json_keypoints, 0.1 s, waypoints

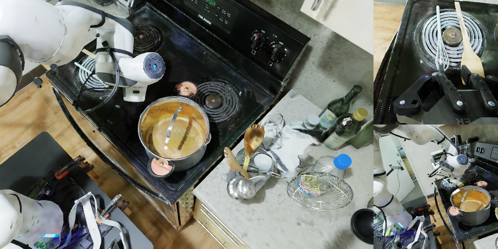R 506 180 80, -1 65 -76, 100 4 2, 37. Camera 208 -416 936, 34 29 -89, 66 -75 1
{"arm": {"points": [507.6, 102.5, 171.1, 477.5, 179.3, 79.4, 534.6, 181.6, 80.4]}}

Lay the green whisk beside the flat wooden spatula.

{"arm": {"points": [492.6, 90.3, 252.0, 462.6, 166.6, 159.8, 519.5, 167.9, 160.0]}}
